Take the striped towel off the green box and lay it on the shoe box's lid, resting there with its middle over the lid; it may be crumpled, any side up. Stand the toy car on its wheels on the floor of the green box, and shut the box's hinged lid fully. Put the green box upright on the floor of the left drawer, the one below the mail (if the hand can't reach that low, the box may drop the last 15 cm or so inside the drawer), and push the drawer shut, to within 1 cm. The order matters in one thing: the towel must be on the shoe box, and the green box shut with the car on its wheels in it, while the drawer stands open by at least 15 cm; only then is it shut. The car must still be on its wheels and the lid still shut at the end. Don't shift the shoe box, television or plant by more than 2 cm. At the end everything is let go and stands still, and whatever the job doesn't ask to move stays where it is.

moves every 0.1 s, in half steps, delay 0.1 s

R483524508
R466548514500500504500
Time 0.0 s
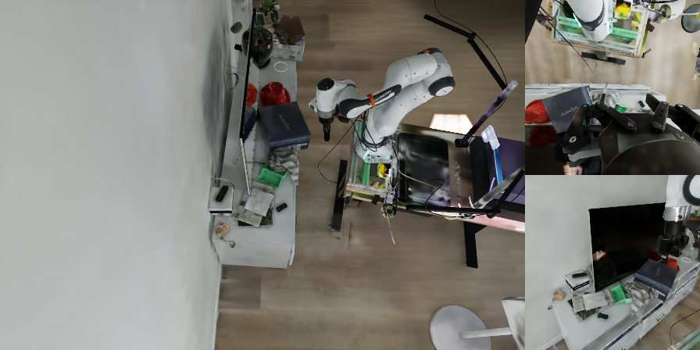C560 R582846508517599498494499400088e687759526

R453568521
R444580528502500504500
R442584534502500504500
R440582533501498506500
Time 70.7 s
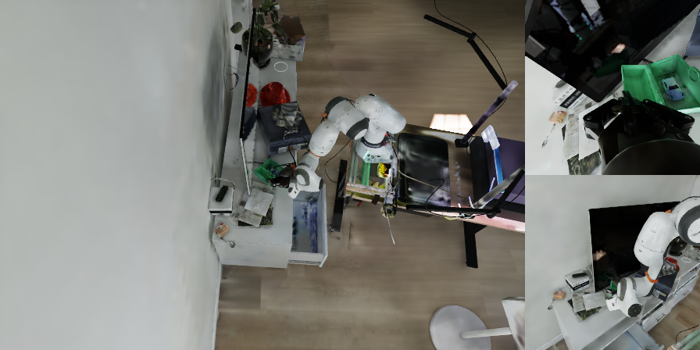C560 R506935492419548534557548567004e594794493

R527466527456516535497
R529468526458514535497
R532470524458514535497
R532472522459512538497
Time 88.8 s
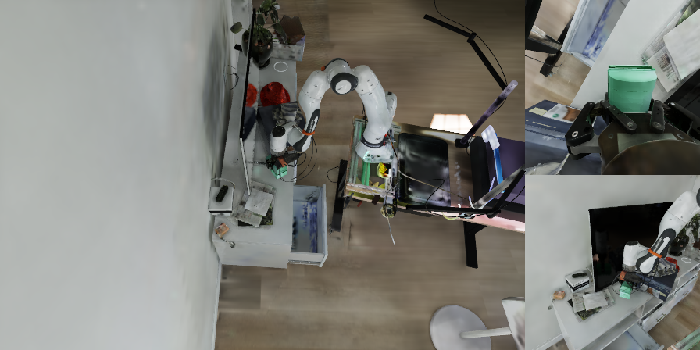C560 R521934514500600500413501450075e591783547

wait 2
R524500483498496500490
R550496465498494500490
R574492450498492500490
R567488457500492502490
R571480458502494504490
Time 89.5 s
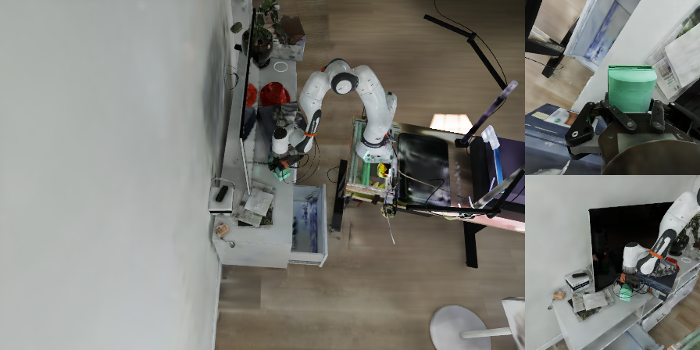C560 R527935510503600499415502448075e592783546

R573474458503494506490
R584472453503494506490
R569474464503496506490
R573474462503496508490
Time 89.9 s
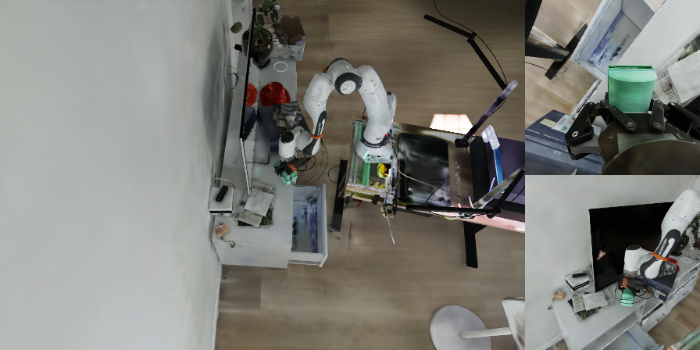C560 R536934503504600499417502444075e594779543

R573472462501496508490
R582472455501494508490
R568476466501496508490
R571474462501496508490
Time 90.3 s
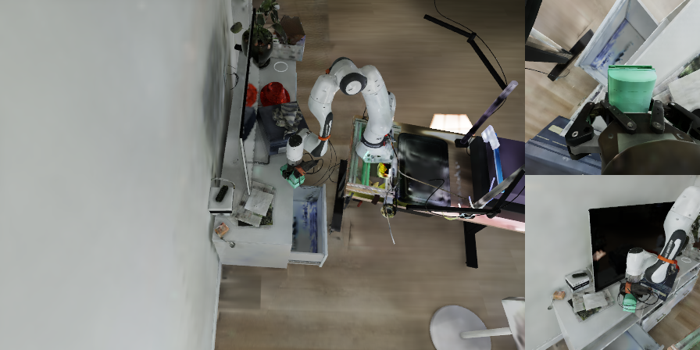C560 R545933497504600499419502441075e597776539

R573474460501496508490
R582472453501494508490
R567474463501496508490
R569476460501496508490
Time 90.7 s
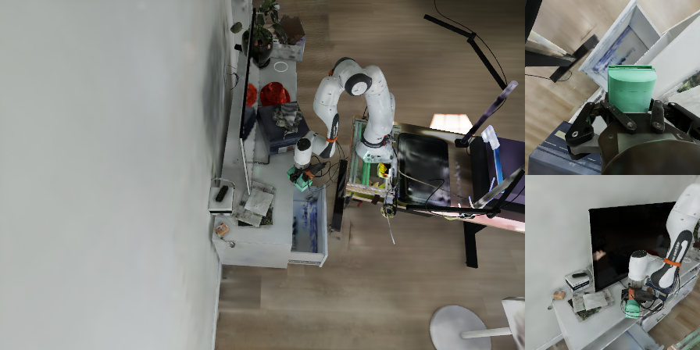C560 R556931490504600499422502437074e600772534

R569480458501496508490
R578484449499494508490
R565486459499496506490
R559504458499498506490
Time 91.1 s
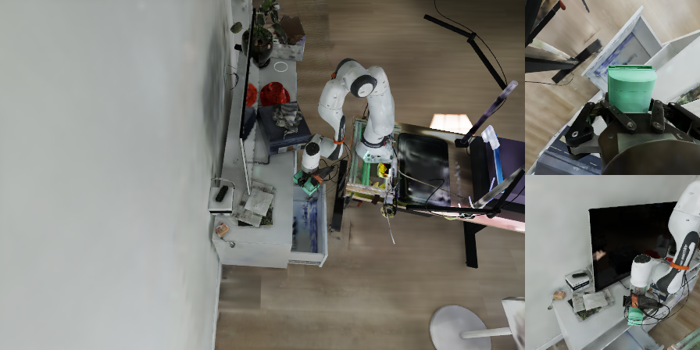C560 R564930484503600500425503434074e603770530

R551520456499498508490
R554536448497498508490
R543532455495498506490
R533552457
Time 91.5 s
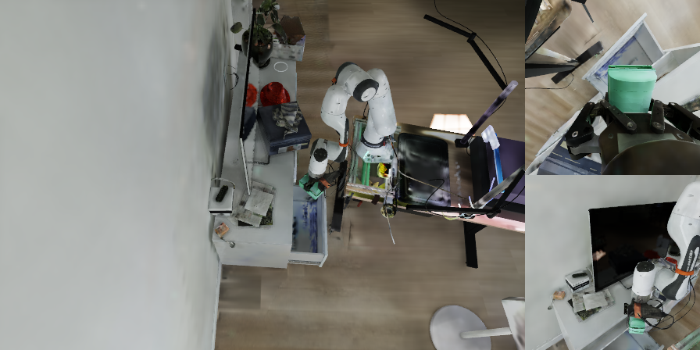C560 R572932478501600502427502432074e603770524

R515568459
R507586457
R504576462
R503584460
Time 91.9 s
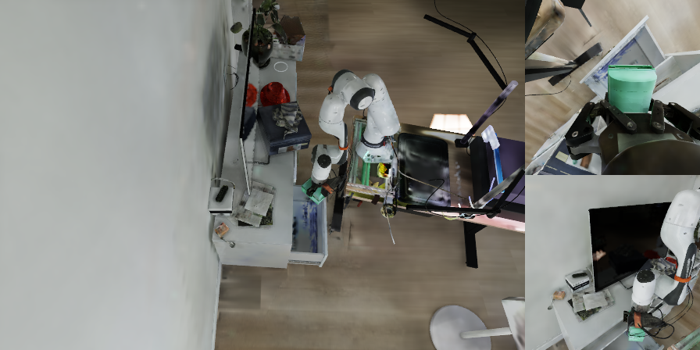C560 R576940473500600502428502431074e599776516

R498590462
R494598461
R498582468
R500586466
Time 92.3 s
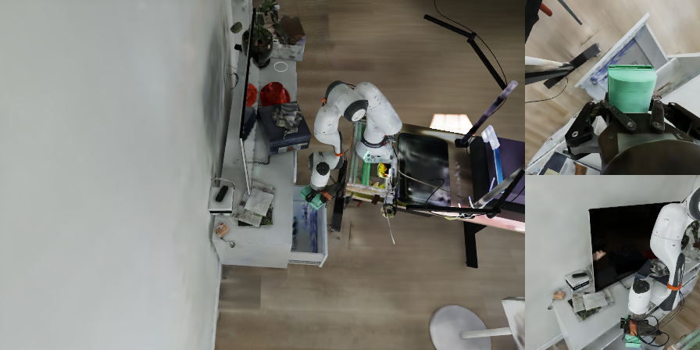C560 R576950469500600502428501431074e593784509

R498588466
R496596463
R499580470e492576431
R501586470e496582429
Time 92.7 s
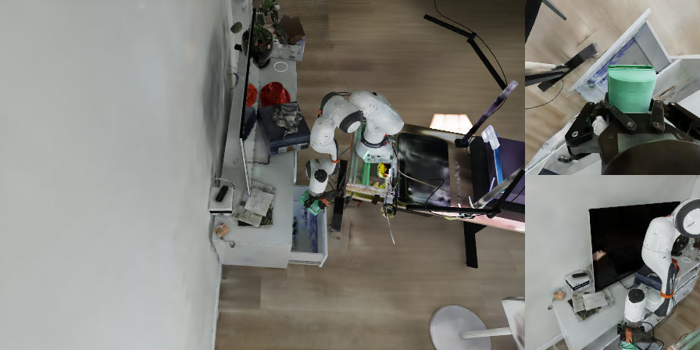C560 R575962465500600502428501431074e589796501

R501590472
R499598470
R501580476
R501586478
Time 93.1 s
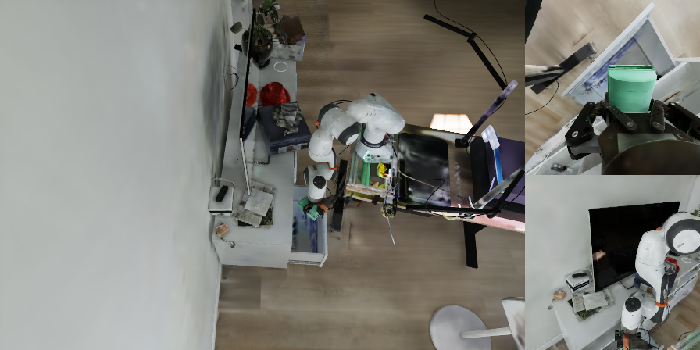C560 R574974462500600502428501430074e587807493

R500590480e508590449
R500598480e510598449
R502582482
R504586482
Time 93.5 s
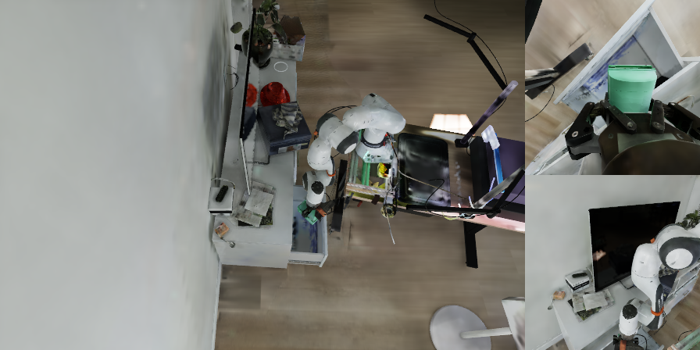C560 R574986460500600502426501432074e587819488

R500590484
R496598485496496500490
R497582490496496500490
R499588488e509590489
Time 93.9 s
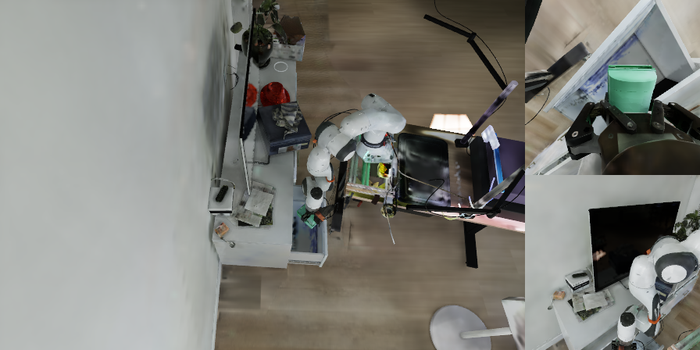C560 R573997458500600502426502432074e587830486

R502592486e511594493
R502600484
R506582485496496502490
R504588486
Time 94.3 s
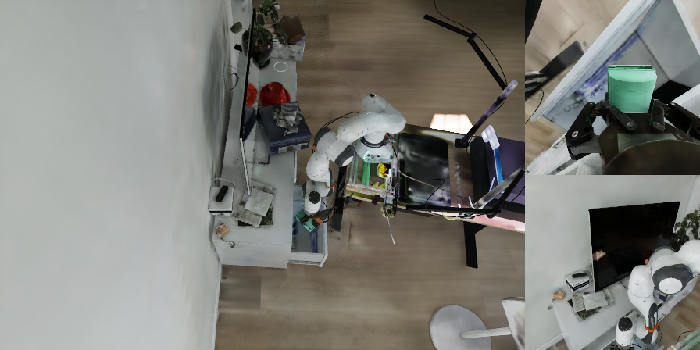C560 R573999457501600502426502433074e588842486

R501590488
R501592488
R503578490
R503570494
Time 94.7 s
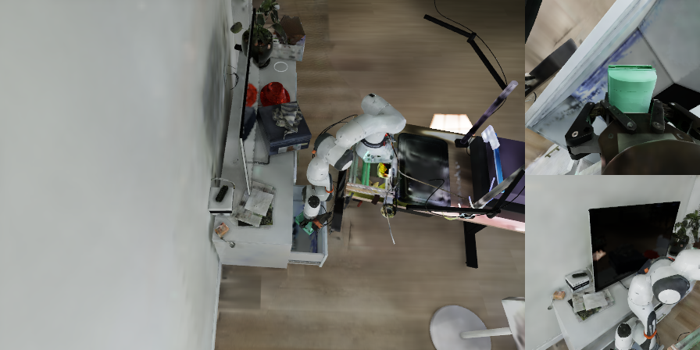C560 R573999456500600502427501432074e589852486

R500560498
R500554498
R500548498
R504542498
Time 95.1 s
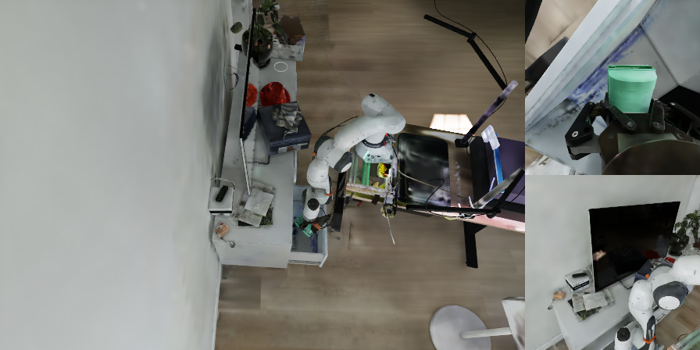C560 R573999455500600501427501432074e591861489

R504536498
R506532501
R506530501
R506530501
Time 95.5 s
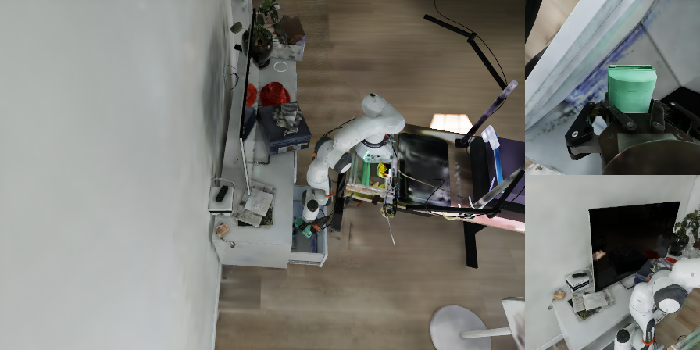C560 R572999455500600501426500432074e592866491

R508526501
R508520501
R508514501
R508510501
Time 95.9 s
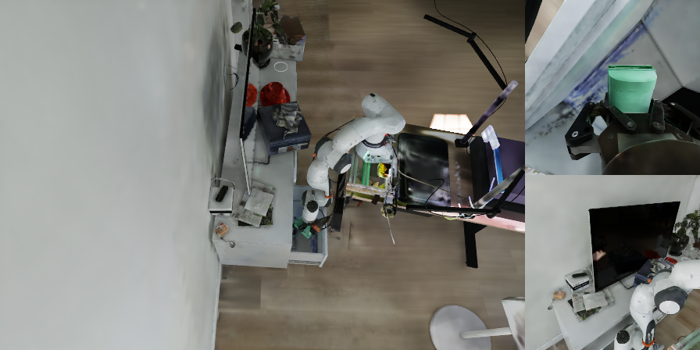C560 R572999455500600501426500432074e592868492

R510508501
R510508503
R508506503
R504502500
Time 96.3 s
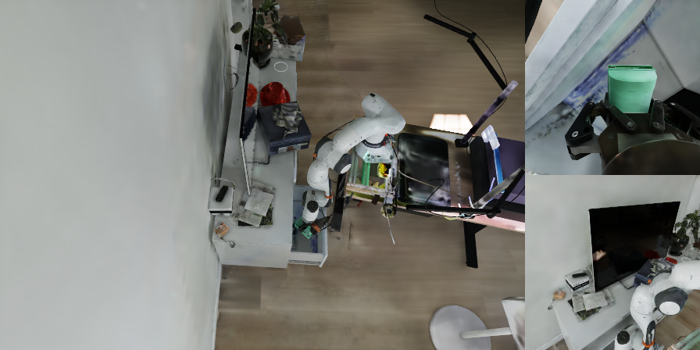C560 R573999455500600501427500432074e593869492

hold
hold
hold
R500498500498500500514
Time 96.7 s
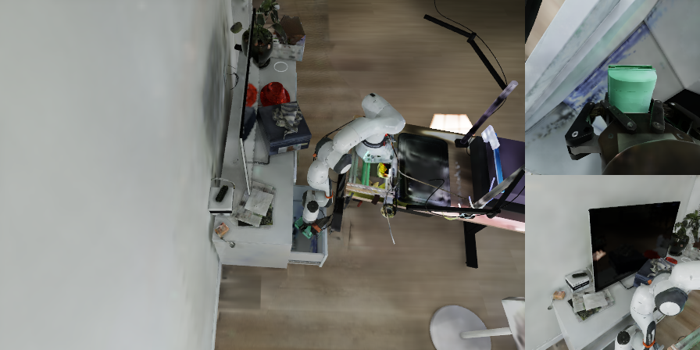C560 R573999455500600501427501431074e593870492

R500498500498500500514
R500498500498500500514
R500498498498500500508
hold
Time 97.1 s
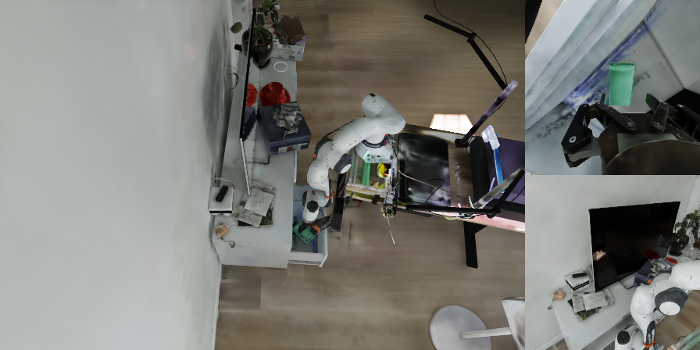C560 R573999455500600500427500432088e593870492

hold
hold
hold
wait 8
R504454498500500500489
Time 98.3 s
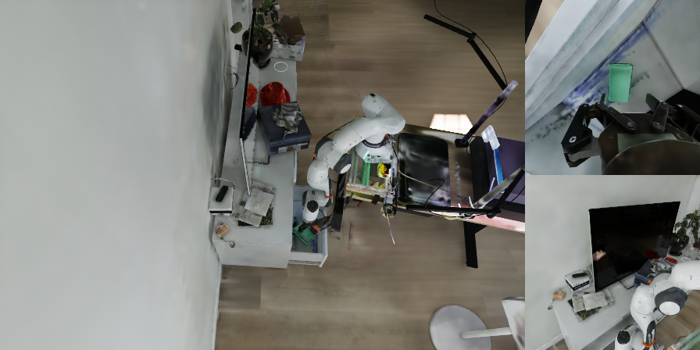C560 R573999455500600500427500431088e593870492

R504408496500500500489
R502364496502500500479
R498332502506502501489
R508320499510502499476
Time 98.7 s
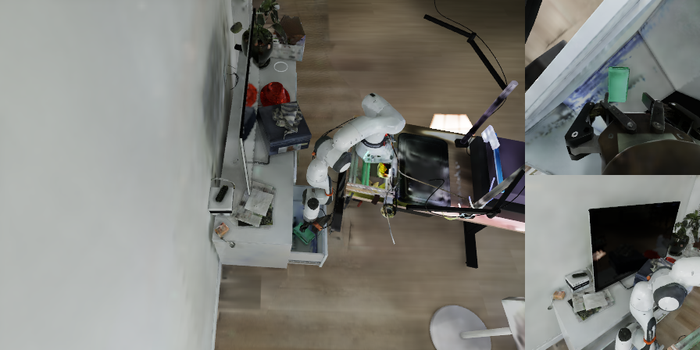C560 R574999453501600496428498430071e590862490

R513360506510502499486
R528364503510502497487
R549406494509498489483
R567436477510494483487
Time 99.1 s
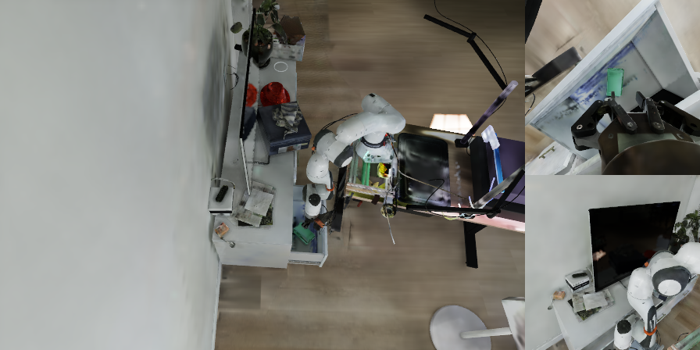C560 R574999450502600496429499429051e587844486

R579460463509490477488e484462520
R555476474508492483500e488480515
R553490474506492483487
R558498472508490481488
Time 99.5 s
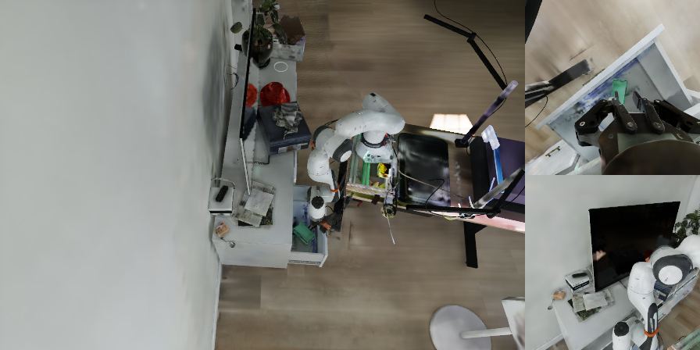C560 R585999443512599497433506426036e585837489

R569504462507488477490
R552508470506492481500
R552516466504492480488
R555524462504492478488
